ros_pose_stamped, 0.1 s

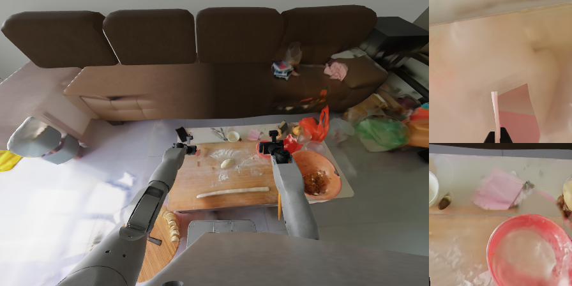R 592 -282 709, 78 -6 -63, 2 -99 12, 89. L 649 201 501, 37 -38 -85, -18 -92 34, 3. Base. Camera 158 59 1435, 52 -1 -86, -1 -100 0
right_pose: {position: {x: 0.5918, y: -0.2820, z: 0.7086}, orientation: {x: 0.901, y: 0.033, z: 0.430, w: 0.048}}
right_gripper: {position: 0.0893}
left_pose: {position: {x: 0.6490, y: 0.2008, z: 0.5006}, orientation: {x: 0.959, y: -0.054, z: 0.206, w: 0.187}}
left_gripper: {position: 0.0032}
base: {forward: 0.0000, left: 0.0000, turn_left: 0.000}

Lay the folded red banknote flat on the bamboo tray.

right_pose: {position: {x: 0.5918, y: -0.2821, z: 0.7084}, orientation: {x: 0.901, y: 0.033, z: 0.431, w: 0.048}}
left_pose: {position: {x: 0.6484, y: 0.2055, z: 0.5269}, orientation: {x: 0.960, y: -0.052, z: 0.206, w: 0.184}}
left_gripper: {position: 0.0000}
base: {forward: -0.0002, left: 0.0001, turn_left: 0.000}
